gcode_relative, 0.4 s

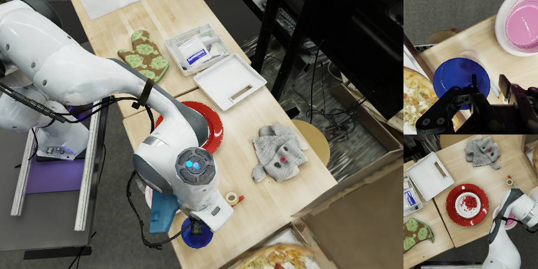R 494 -388 139, -3 -7 -100, 6 100 -7, 42. Camera 504 -529 915, 3 45 -89, 100 -7 -1

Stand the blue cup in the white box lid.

G91 G1 X0.5 Y0.2 Z-0.4 A-0.1 B0.2 C-0.1 S0.1
